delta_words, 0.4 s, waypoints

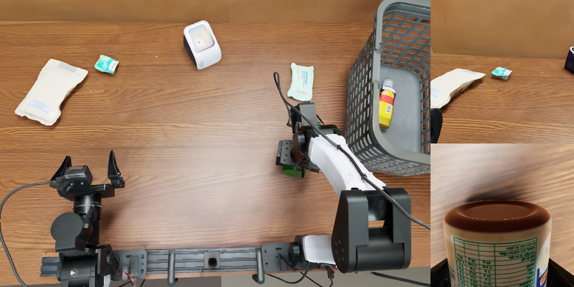R 257 858 220, 12 99 6, 97 -11 -20, 66. L -270 712 182, -10 9 99, 99 -3 11, 98. Camera 903, 3 95 30, 100 -3 0

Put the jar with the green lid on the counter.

R left 5 down 3 near 1 tipaway 1 ccw 1 open 24 L right 0 tipaway 0
